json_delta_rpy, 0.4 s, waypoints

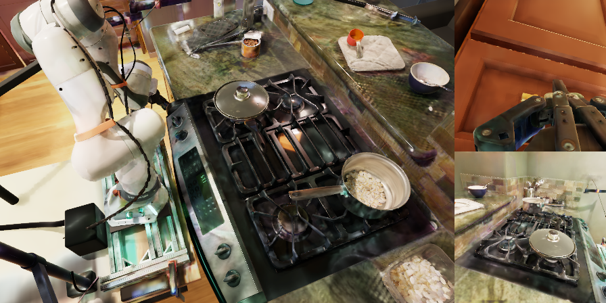R 174 454 -144, 58 3 -81, -25 96 -14, 1. Camera 122 -515 840, 18 54 -82, 95 -32 0

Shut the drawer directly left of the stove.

{"arm": {"position": {"x": 0.7, "y": 4.7, "z": 0.9}, "rotation": {"roll": 0.1, "pitch": -0.1, "yaw": 0.6}, "grip": 0.00}}
